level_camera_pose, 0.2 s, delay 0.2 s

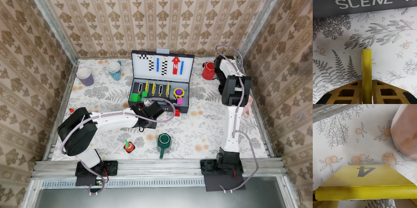R 437 874 597, 53 82 -21, -38 0 -93, 55. L -46 851 390, 9 91 39, 98 -1 -21, 7. Camera 901, -1 86 51, 100 1 0
R609718399553582479462500407055 L489713347509591539598499479007

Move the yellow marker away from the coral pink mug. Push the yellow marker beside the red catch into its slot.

R609718399553582479463501407047 L489713347509592539598499479000
